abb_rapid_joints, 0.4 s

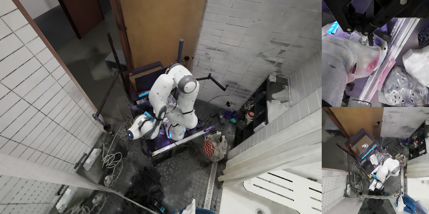R joints -54 -22 -44 -162 -31 92 -4, 106 129 178, 29 -73 -61, 93 36 2, 73. Camera -405 338 1276, 50 -22 -84, -42 -91 0
MoveAbsJ [-54.5,-21.5,-43.8,-162.2,-30.5,92.5,-3.5], vmax, fine, tool0;
g_MoveTo 72.7;

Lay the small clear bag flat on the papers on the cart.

MoveAbsJ [-46.1,-6.0,-43.2,-161.0,-22.9,107.3,-6.3], vmax, fine, tool0;
g_MoveTo 72.4;
